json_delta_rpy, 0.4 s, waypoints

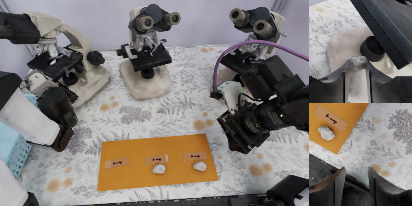R 154 -224 129, 31 22 -93, 59 -81 1, 39. L 408 316 94, 88 48 -5, 46 -81 35, 23. Camera -47 -2 571, 61 -2 -79, -5 -100 -1

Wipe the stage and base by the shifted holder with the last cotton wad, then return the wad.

{"right": {"position": {"x": 0.4, "y": -0.9, "z": 0.4}, "rotation": {"roll": -0.1, "pitch": 0.0, "yaw": 0.1}, "grip": 0.45}, "left": {"position": {"x": -8.5, "y": -7.2, "z": -0.7}, "rotation": {"roll": -1.1, "pitch": 0.7, "yaw": -0.3}, "grip": 0.00}}
